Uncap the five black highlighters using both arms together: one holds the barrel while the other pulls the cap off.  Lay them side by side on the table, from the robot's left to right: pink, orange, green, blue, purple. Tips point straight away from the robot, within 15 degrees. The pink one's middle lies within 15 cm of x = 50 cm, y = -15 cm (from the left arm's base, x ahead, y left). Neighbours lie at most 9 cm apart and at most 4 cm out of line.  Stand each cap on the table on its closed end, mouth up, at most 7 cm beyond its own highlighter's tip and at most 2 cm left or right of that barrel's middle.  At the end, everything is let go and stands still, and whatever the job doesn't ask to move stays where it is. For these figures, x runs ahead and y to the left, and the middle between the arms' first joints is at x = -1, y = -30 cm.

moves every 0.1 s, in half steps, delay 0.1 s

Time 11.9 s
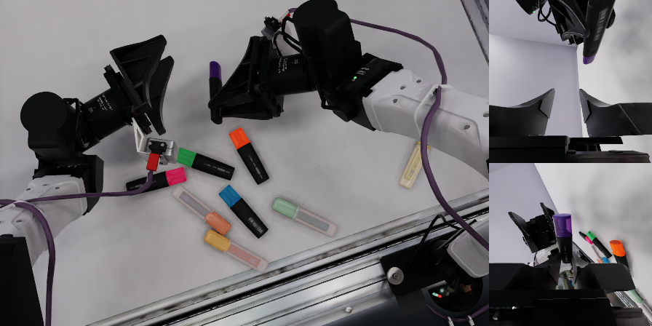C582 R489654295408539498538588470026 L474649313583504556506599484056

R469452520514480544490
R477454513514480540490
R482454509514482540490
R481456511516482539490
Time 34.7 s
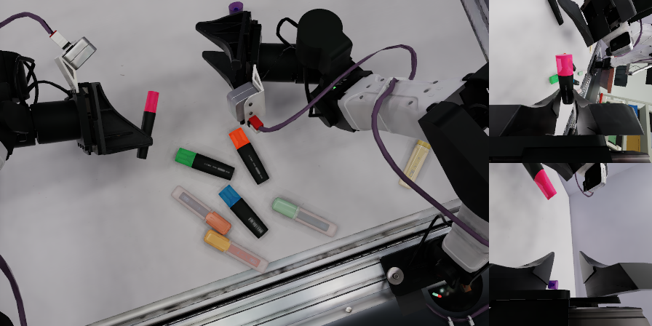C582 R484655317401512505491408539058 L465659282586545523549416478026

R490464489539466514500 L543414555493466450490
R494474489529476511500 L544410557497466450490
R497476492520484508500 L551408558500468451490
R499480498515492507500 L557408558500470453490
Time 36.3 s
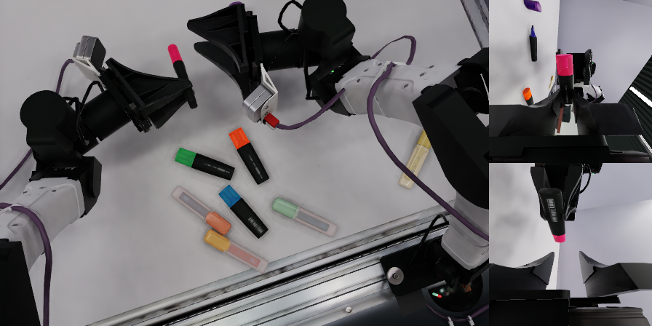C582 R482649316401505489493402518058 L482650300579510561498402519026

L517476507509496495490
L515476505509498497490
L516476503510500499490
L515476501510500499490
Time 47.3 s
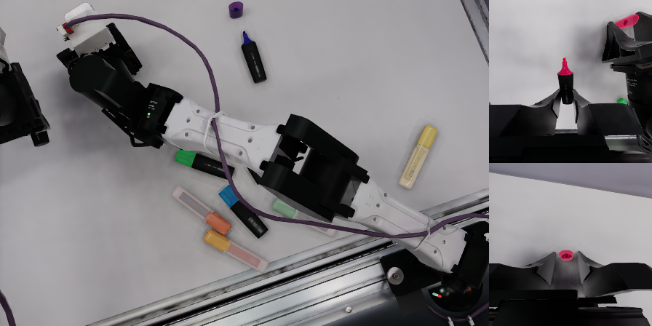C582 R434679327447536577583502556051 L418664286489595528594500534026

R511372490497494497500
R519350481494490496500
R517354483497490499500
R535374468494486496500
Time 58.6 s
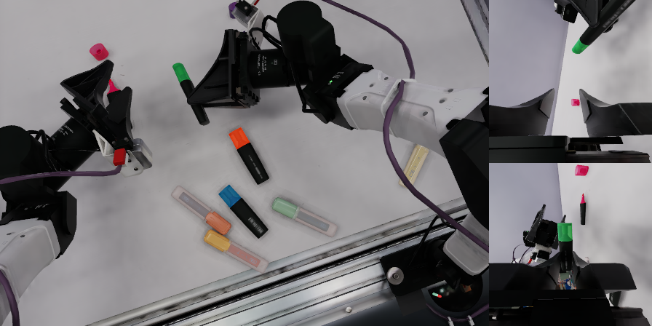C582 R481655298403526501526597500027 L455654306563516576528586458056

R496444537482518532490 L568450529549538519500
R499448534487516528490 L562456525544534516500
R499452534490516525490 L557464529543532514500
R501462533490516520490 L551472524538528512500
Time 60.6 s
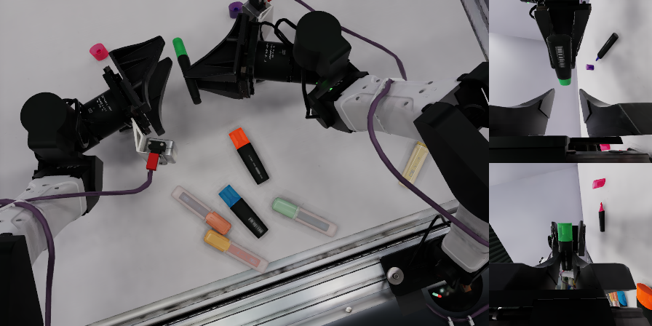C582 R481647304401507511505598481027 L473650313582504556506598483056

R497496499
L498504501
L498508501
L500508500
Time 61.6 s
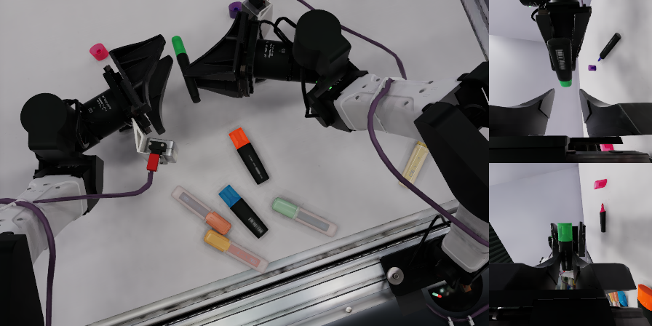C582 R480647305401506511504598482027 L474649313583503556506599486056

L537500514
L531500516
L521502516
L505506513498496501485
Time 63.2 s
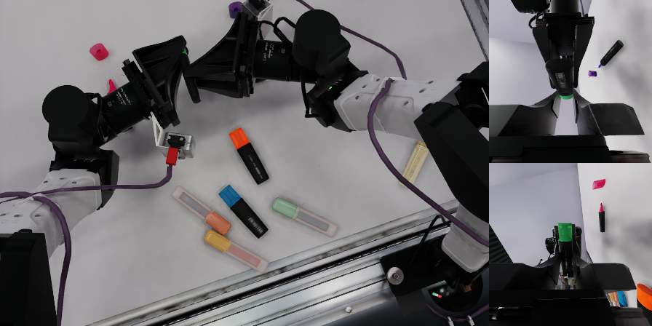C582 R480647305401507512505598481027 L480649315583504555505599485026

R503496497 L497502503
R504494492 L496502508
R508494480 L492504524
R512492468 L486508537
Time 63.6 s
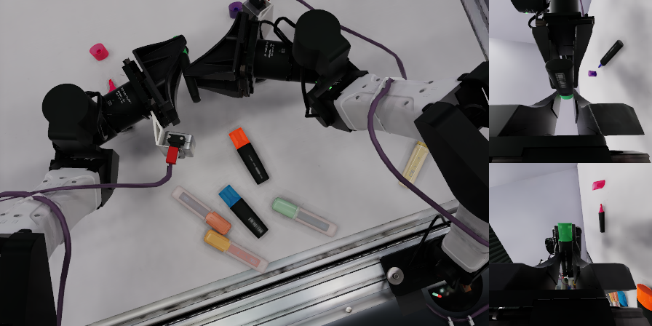C582 R480647305401507512505598481027 L480649316583504555505599484026

R518490455 L482510551
R518490438 L470516559
R517488422501488502490 L458518568500488500490
R514486408501480504490 L443520578498480501490
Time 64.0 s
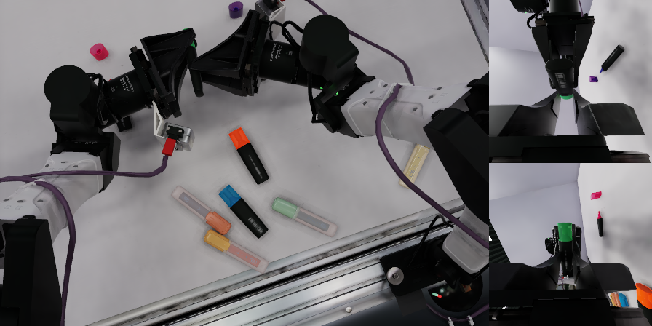C582 R483647308403508523504598481027 L484649318589504545504599485026

R516484401501472504490 L425520576498472501490
R516484397502466506490 L406518576496464499490
R514482397502460506490 L387516570486450496490
R516484403502458506490 L370516570476436494490
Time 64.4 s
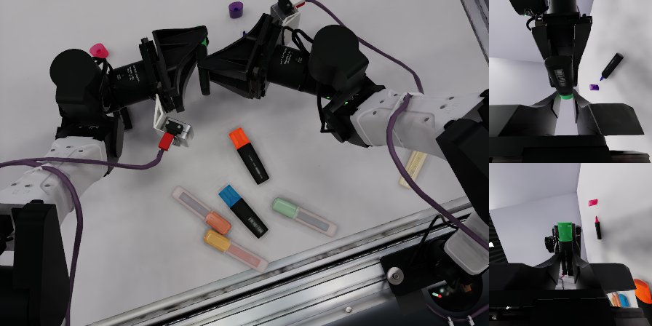C582 R486647307405509530503598481027 L488649319594503535503599485026

R513486412502460506490 L369518568479436495490
R514492455501478504490 L408512535473452489490
R511498473503488501490 L456506507469464484490
R507508483505492490490 L475502494464468477490
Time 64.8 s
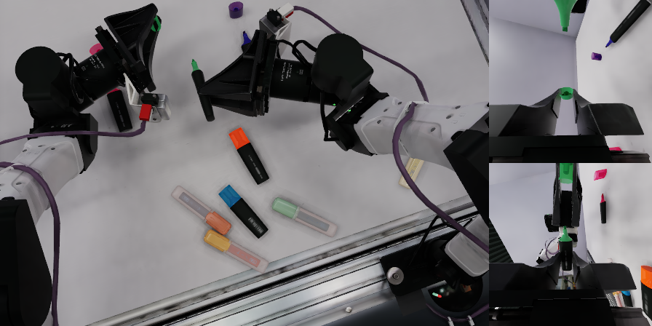C582 R486645297401507514504598482027 L468652330579506561511596476026

R504514492511494477490 L473496489463466473490
R498524501514494463490 L471488489465464472490
R491530510520494455490 L469490490466462470490
R486538515522494448490 L466494489466460470490
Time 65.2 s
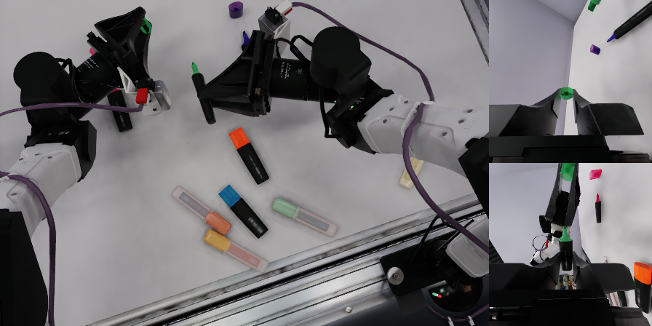C582 R486645297402514513513598488027 L462655330569511572526589462026

R488556515520496442490 L466498489467460467490
R491570512518496436490 L466500489467460467490
R494574508517496434490 L468500488470460464490
R497576510517496434490 L467500486472460463490
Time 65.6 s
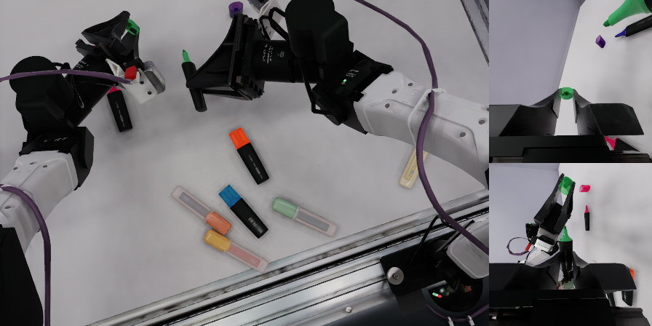C582 R482647302407533515534594501027 L456657329555516582545577454026

R498582511516498433490 L467500486474458463490
R500596513516498431490 L467500486476458464490
R504604511514498427490 L466496489478456463490
R508602512514500427490 L468496488480456462490
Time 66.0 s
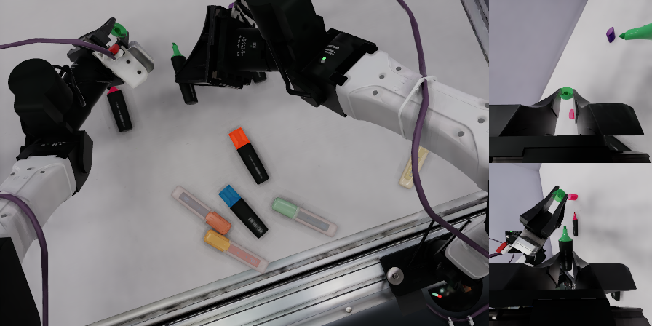C582 R478650305417553519555582514027 L450660328541522589565561455026

R511594513515500429490 L466496489482456462490
R511588513518500430490 L467498486484454461490
R514586514518500430490 L466500487487454462490
R516586515518500430490 L466498487488454462490
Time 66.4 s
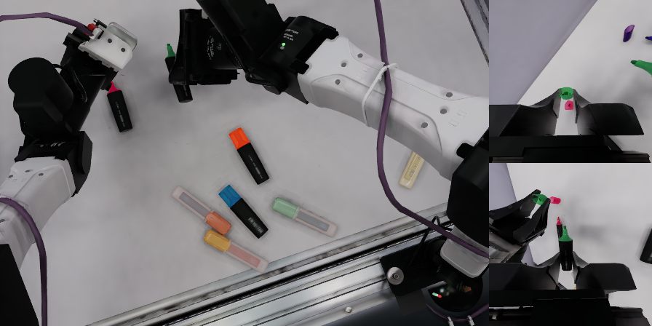C582 R474657308433570525575563522027 L444663328525528593582545464026

R518584515517500428490 L466498487491452463490
R522582515519502427490 L466498489495452462490
R524578515519502427490 L466494489497450463490
R529578511518502430490 L467494491501450461490
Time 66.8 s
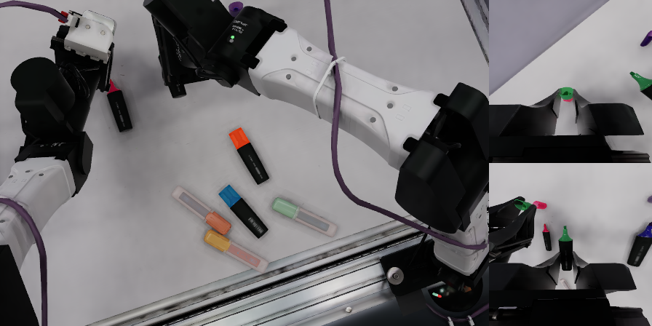C582 R471663312453582533587539529027 L439667326509534594594528481026

R535576509518502430490 L465498491502450463490
R541566502510502445490 L477492495505462473490
R546564498505502456490 L482492496506468476490
R545558497501504468490 L489492500508472480490
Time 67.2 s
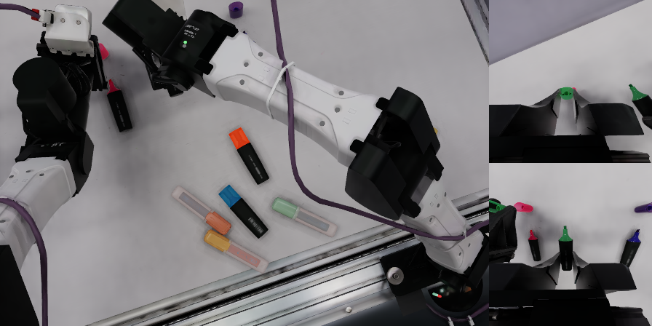C582 R469670313471587540593516533027 L433669325493537593599514501026

R536554500501504474490 L492492501508474482490
R528554501501504478490 L494492502509476484490
R525554498500504481490 L497492503508482487490
R522552496500502483490 L498494505509484488490
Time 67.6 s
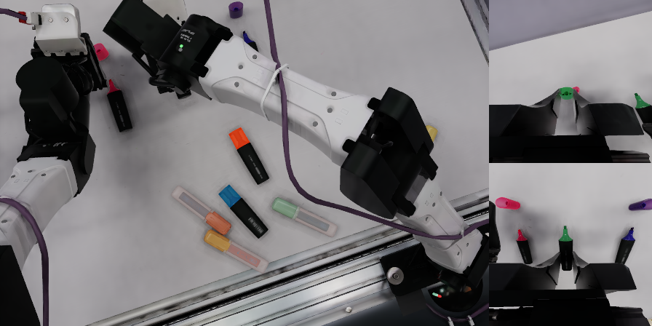C582 R471673314477588542594509533027 L431670324485538591599507513026

R521550494499502485490 L498494505509486490490
R520552495499502485490 L498494507509486490490
R519554493499502485490 L501494508508490493490
R521552493497502486490 L505496509509492495490
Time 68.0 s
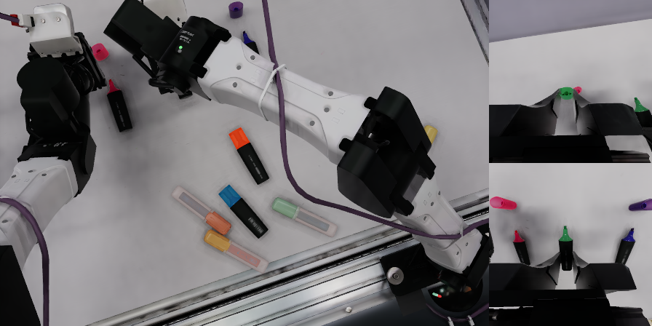C582 R472674314478588543594508533027 L430670323480539590598503521026

R521552493497502486490 L505494509509496497490
R522552490497502486490 L508494510508498497490
R520550491497502486490 L508492510508498499490
R520548491497504486490 L508492510508498499490
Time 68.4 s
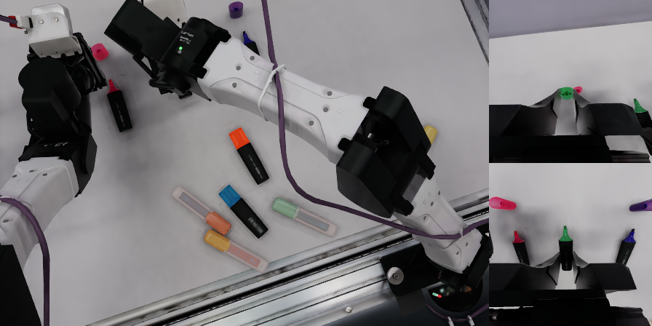C582 R472675314478588543594508533027 L430671323479539590597502522026

R518540491497502486490 L506490511508500499490
R513528493499502490490 L504488511508500499490
R511514494498502494490 L500484511509500501490
R508502497 L499484509508500499490
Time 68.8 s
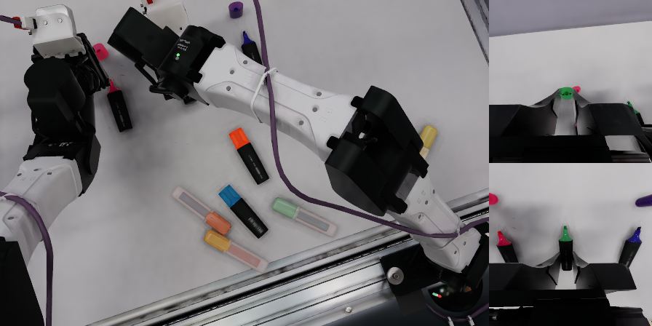C582 R473681313483589542594503533027 L431671323479539590597501523026

R506496498 L499488504
R506498498 L499494503
R506498498
R506498498
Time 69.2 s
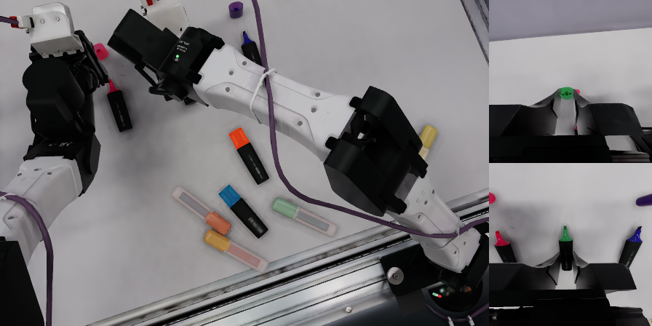C582 R473681313483589542595503533027 L431669325479535591597500523026

R506498498
R506498498
R506496498
R506498498
R503498497
R503498497
R503498497
R503498497
R503498497
R503498497
R503498497
R503498497
hold
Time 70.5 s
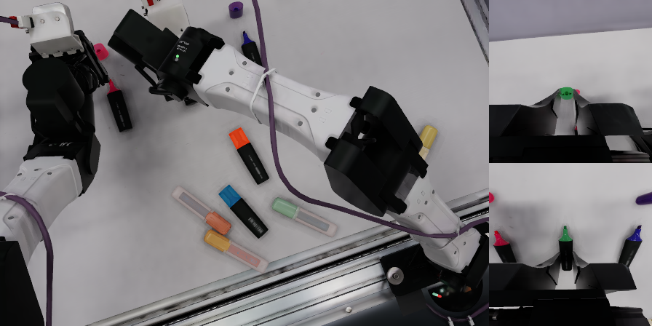C582 R474681313484589542595502532027 L431669325479535591597500523026

hold
hold
hold
hold
R496498501500500500525
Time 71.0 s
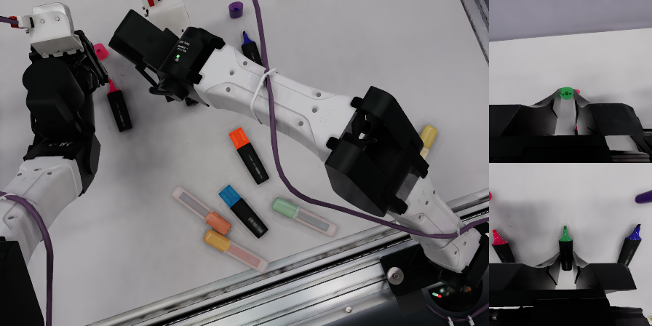C582 R474681313484589542595502532027 L431669325479535591597500523026

R496498501501500502525
R496496501501500502522
R487496507502500506500
R486486507502500506500
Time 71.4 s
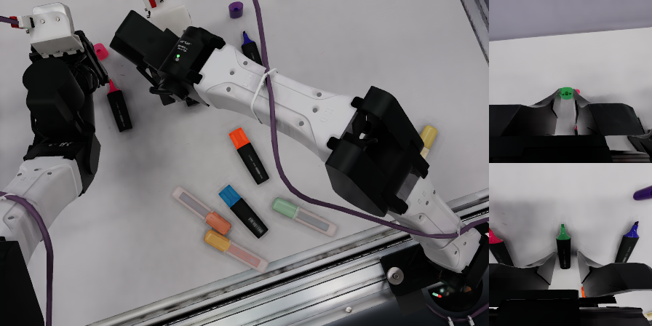C582 R476681312486590541595500532050 L431670324479536591597500523026

R487476507502500506500
R487446505502500506500
R486416507503500508500
R482410509505500509500
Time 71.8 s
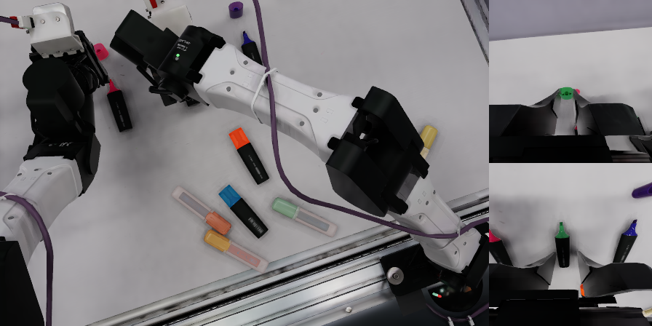C582 R477680312488591540595499532050 L431670324479536591597500523026

R489404500508498510500 L508496504
R505406485507496508500 L515490505
R507418485507496508500 L513490506
R516420469513494512500 L538486516
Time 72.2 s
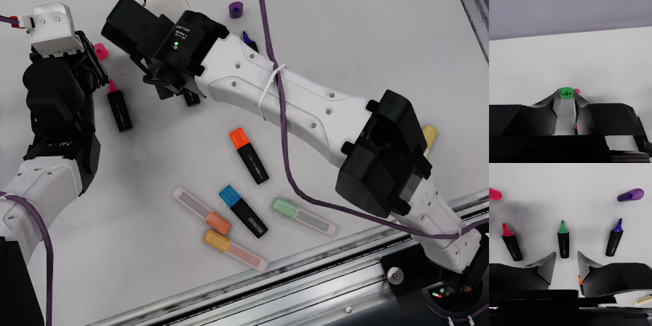C582 R477671311487591540595499532050 L431670324479536591597500523026

R526432455518490515500 L562482525
R529450451520490514500 L572482529
R517452458524490519500 L581494531
R504452469530490525500 L578514529
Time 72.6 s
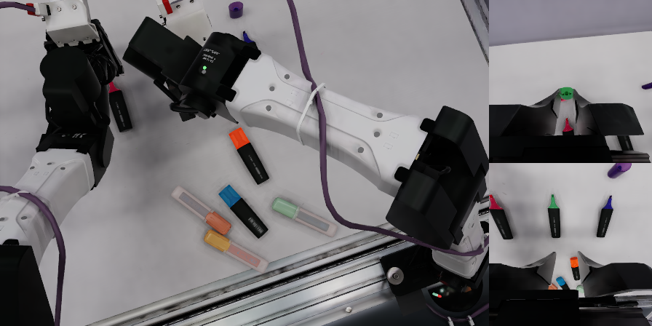C582 R487664299486590540593499536050 L442665329482533592598499520026

R511464471530492523500 L573524527494494502490
R517474464529490522500 L575530526494494502490
R515474465530490523500 L578528527496496501490
R512478468530492523500 L573526527498494501490
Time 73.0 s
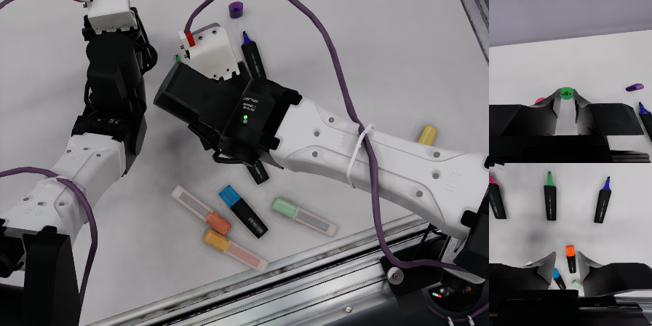C582 R495664290481588544592499540050 L453667334482535592598500519026

R512484468530492523500 L561532523498494501490
R507488472530492523500 L547538517496494501490
R505492477527494522500 L534538511496494501490
R494488489524496521500 L522534507496494501490
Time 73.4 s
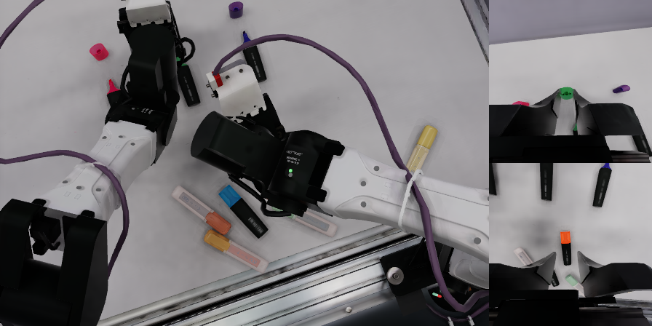C582 R504667280475583550589499545050 L464671338483535592598500519026

R485486499523498522500 L514532504498494501490
R482488504520498520500 L510530503
R482490504519498519500 L508530504
R482488504517498517500 L508526504
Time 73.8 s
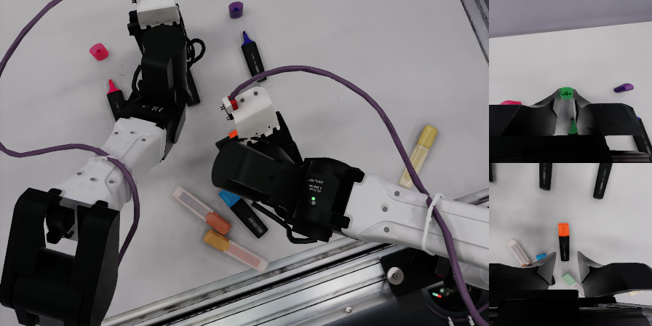C582 R506669277472580552588500547050 L465675338481537591598500520026

R479486506517500517500 L508518506
R477484508516500515500 L511510507506498500490
R477486508516500515500 L511506507508498499490
R476486511514500514500 L509508507508498499490
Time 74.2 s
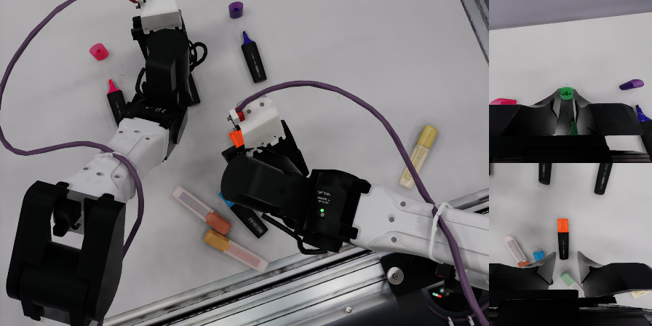C582 R508671275470578554587500549050 L465680338481539590598501520026

R477486513514500514500 L509508507506498500490
R474482516514502514500 L508506506506498500490
R474480516511502513500 L508504504
R473478514511502513500 L508504504
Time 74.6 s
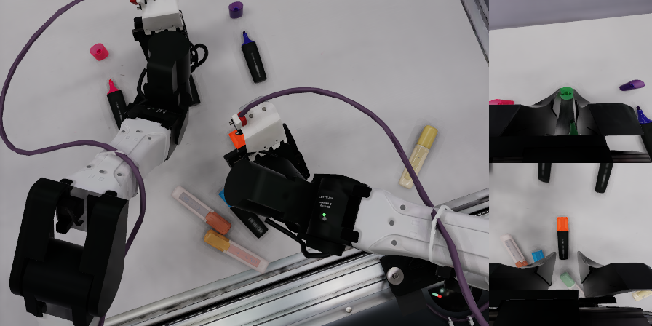C582 R508672274469578555587500549050 L465680338481537591598501520026

R473478514511500513500 L507504502
R476478515510500511500 L507504502
R476478515510500511500 L507504502
R477480513510502509500 L506504500
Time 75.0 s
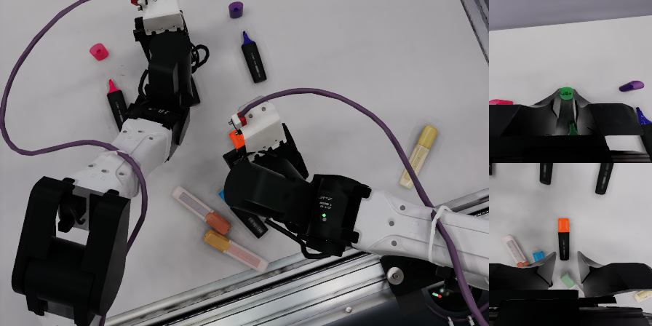C582 R507672275468576556587501549050 L465680339480536591598500521026

R482484509507500508500 L503504501
R487488507504500505500 L502504499
R491490505 L500504500
R497494503 L499504498
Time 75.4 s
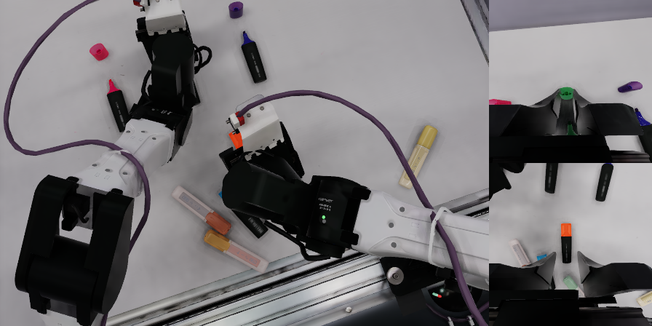C582 R505670276465573558587502549050 L466680339480535592598500521026

R497494503 L499504498
R497494503 L499504498
R496496501 L499504498
R496496499 L499504498
L499504498
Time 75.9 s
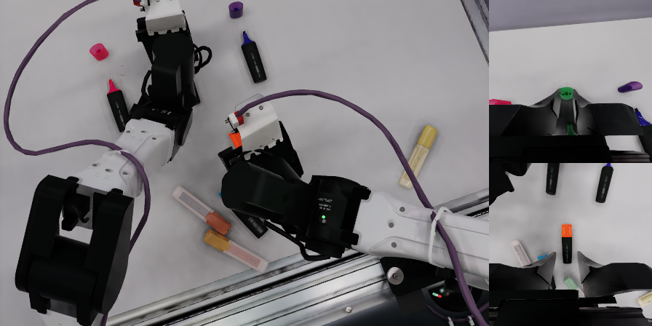C582 R505669276465573559587503549050 L466680339480535592598500521026

hold
R504502499 L499504498
R504504499
R504504499 L499504498
R503504497
R503504497
R503504497
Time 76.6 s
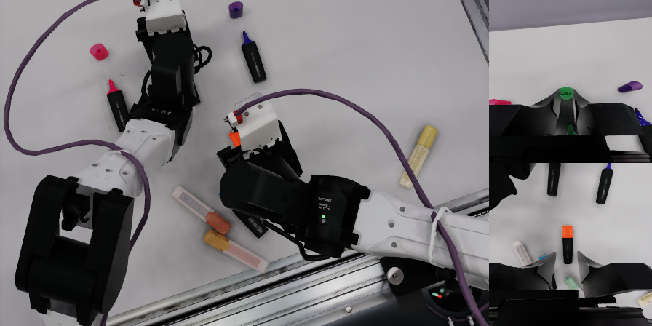C582 R504669276465573559587503549050 L466680339480535592598500521026

hold
hold
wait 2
R502510499500500500508 L499504498498500501525
R504520499500500500508 L499502498498500501525
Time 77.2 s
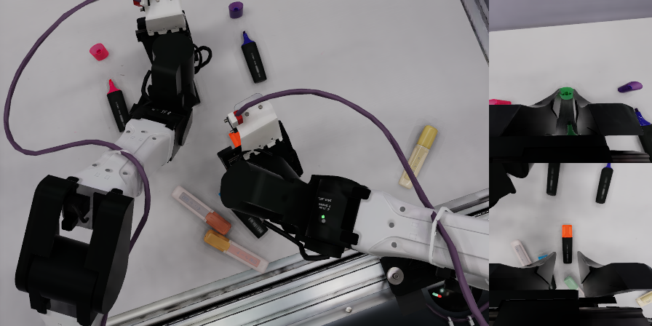C582 R505669276465573559587503549051 L466680339480535592598500521026

R506542498500498500506 L499502498498500501522
R509564497
R511574496 L500484500
R508574497 L500472500
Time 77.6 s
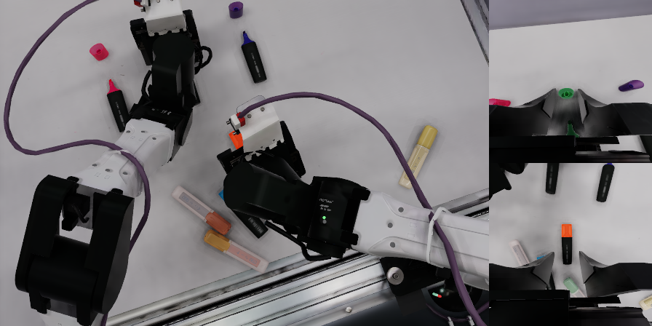C582 R505672276465573559587503549058 L466681338480536591598501521049

R499552498 L500444500
R496534499 L500414500
R497524499 L499396498
R501524497500498500492 L500376500506506504500
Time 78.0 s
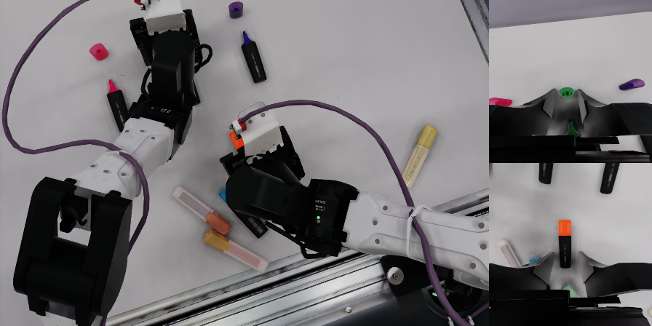C582 R505678276465573559587503549058 L466681337480539590598502521049

R506526498499498498492 L504358505511514507500
R508528497499498496494 L507368502515528514500
R509528497 L506386498516538520500
R509528495 L505410490516546526500
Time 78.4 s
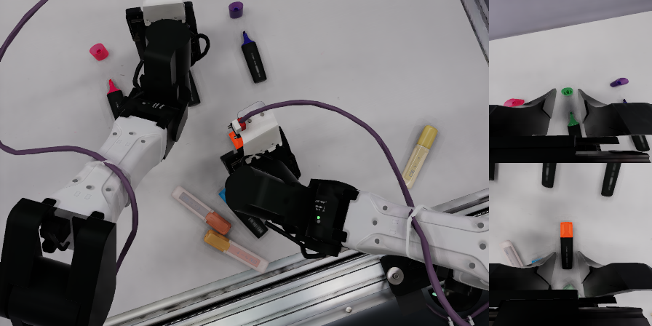C582 R505678276463572559587504549051 L468671336485541590599505514049

R509524495 L500434481515550531500
R503512497499498498460 L497444480518550534500
R501506497500498500460 L498436484525552534500
R503506497499498498470 L504422486531552534500
